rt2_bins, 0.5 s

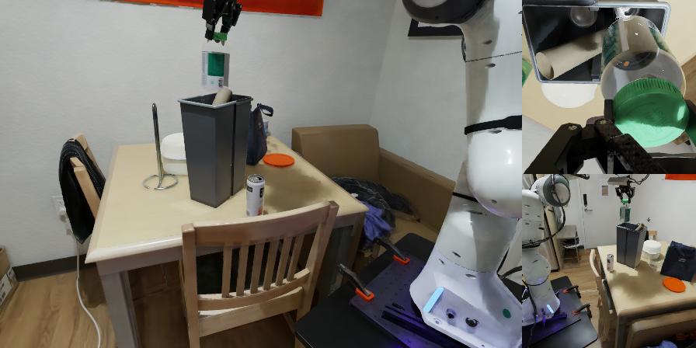R 689 158 535, 30 13 -95, -36 93 1, 60. Camera -55 641 525, 67 -61 -42, -66 -75 5

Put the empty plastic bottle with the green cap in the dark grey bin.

0 129 130 127 128 128 128 197
